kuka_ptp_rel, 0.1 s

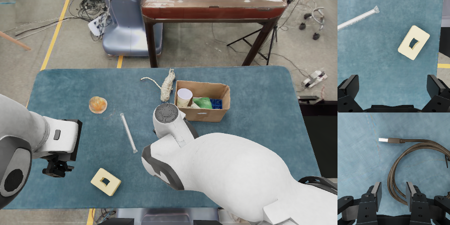R joints 18 18 9 -138 -7 155 17, 438 -22 50, 0 -1 -100, -49 -87 1, 32. L joints 1 -41 0 -153 0 112 44, 333 255 319, 1 1 -100, -100 -3 -1, 85. Camera 235 -34 863, 39 1 -92, 2 -100 -1

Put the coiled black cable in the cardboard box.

R: PTP_REL {A1 0.04, A2 0.32, A3 -0.13, A4 0.14, A5 -0.11, A6 0.19, A7 0.04}
R: GRIP(31.9)
